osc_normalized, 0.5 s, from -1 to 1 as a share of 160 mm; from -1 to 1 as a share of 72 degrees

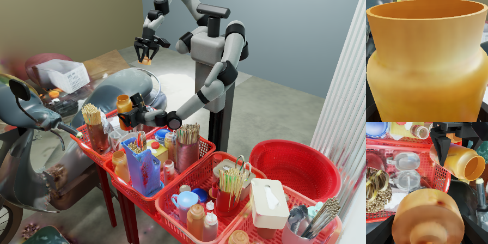R 349 -106 520, 35 5 -94, 92 16 35, 55. L 498 -97 316, 17 -98 -8, -99 -17 1, 64. Camera 1093 812 983, -61 -56 -56, -68 74 0

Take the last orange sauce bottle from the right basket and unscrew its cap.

[0.131, -0.066, -0.455, -0.033, 0.070, -0.040, 0.68, 0.000, 0.000, 0.000, 0.000, 0.000, 0.000, 0.47]
